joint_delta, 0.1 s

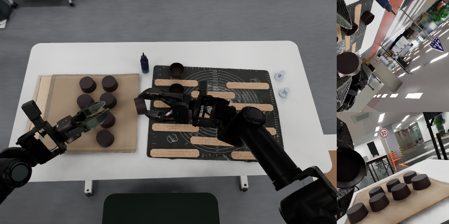R joints -29 -26 39 -74 -147 47 -23, 461 68 163, 21 95 -22, -41 -11 -90, 61. L joints -3 55 -30 -95 85 4 -43, 451 165 176, 55 -84 4, -61 -37 70, 79. Camera 152 -1 854, 38 -3 -93, -2 -100 2

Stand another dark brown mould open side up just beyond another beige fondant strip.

R504456500431547484467489 L494560505471477528545501
